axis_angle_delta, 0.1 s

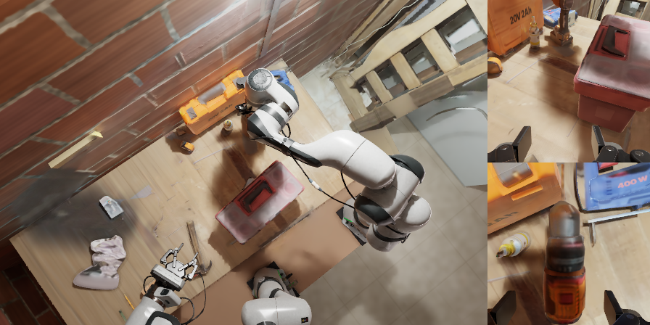R 653 -133 269, 0 -1 -100, -45 -89 1, 90. L 375 416 254, 28 -74 -61, -92 -39 6, 66. Camera 449 85 1373, 6 -5 -100, -61 -79 0

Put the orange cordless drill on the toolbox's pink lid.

right position: -0.3 -0.1 -0.1; rotation: 0.85 0.48 0.19 0.2
